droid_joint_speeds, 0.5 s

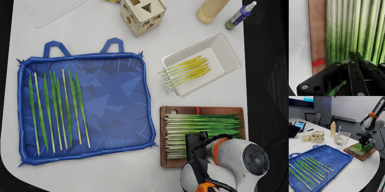R joints -10 0 -10 -159 -1 160 70, 361 -131 89, -1 -1 -100, 100 1 -1, 6. Camera 435 198 853, 17 -15 -97, -1 -99 15

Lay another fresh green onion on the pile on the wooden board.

[-0.01, 0.04, 0.02, 0.00, 0.00, 0.04, 0.00, 1.00]
